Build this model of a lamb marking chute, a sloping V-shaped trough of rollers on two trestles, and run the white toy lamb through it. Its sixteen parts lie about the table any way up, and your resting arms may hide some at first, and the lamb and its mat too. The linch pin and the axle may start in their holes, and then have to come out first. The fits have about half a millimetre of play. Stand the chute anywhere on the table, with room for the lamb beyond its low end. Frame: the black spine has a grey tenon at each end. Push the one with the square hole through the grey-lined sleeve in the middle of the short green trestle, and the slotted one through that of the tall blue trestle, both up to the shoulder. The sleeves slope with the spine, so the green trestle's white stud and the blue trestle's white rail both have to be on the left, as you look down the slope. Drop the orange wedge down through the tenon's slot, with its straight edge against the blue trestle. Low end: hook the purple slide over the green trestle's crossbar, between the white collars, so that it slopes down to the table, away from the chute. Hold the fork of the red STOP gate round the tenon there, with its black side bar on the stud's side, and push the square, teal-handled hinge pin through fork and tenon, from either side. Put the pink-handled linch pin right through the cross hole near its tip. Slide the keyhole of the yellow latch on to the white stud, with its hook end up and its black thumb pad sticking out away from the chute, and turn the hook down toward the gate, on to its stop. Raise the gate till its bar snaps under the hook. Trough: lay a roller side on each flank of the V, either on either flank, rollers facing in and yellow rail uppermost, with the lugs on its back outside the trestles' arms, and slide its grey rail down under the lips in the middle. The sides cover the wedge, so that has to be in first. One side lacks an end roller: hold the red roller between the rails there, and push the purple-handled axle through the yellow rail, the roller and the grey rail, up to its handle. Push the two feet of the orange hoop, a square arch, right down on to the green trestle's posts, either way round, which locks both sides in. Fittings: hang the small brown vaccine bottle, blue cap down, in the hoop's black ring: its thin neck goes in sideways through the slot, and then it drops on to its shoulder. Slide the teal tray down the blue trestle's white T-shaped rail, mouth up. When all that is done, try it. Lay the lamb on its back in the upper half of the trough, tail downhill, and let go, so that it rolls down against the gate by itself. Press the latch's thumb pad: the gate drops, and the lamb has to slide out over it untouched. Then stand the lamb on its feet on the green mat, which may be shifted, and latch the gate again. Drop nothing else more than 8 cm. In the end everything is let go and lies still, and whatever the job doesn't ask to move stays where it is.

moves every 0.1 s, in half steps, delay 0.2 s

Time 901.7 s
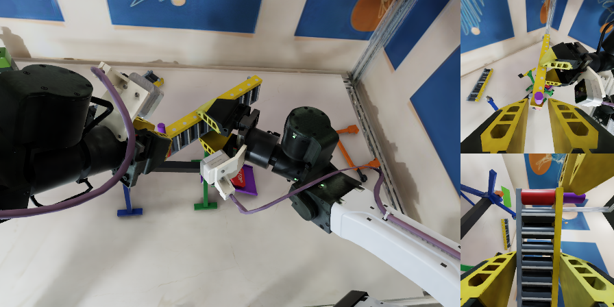C557 R500605334412509546494400507054 L486597320557553563578491438026

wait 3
L489490486500502500500
L478482472500504502500
L462488473506510501500
L452492475512516500500
R499510504492508500490 L443518491515518501500
R496520509483516497490 L447544500515518503500
R497530517475522495490 L453552509515520503500
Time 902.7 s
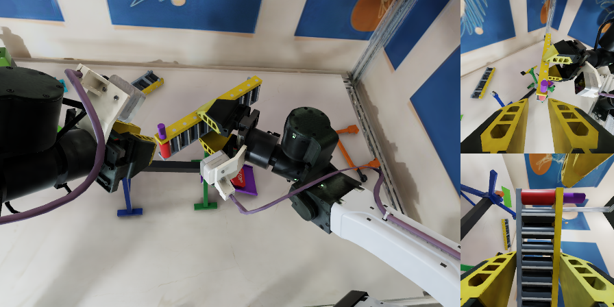C557 R500606335412509547494401508054 L476599317557552563577492437026

R490534512472522493490 L458546512515518503500
R489530514470524494490 L458534512518516501500
R487520515473524495490 L460532512518514501500
R489504514479520498490 L471522508516512501500
